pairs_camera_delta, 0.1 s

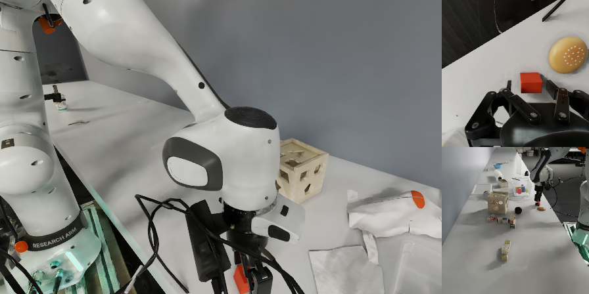R 52 265 439, 4 89 45, -31 -41 86, 72. Camera 460, -4 -89 -46

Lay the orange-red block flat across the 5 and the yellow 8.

position x=-3 y=+1 z=+2 rotation rx=+0.6 ry=+0.1 rz=-0.1 grip=-1
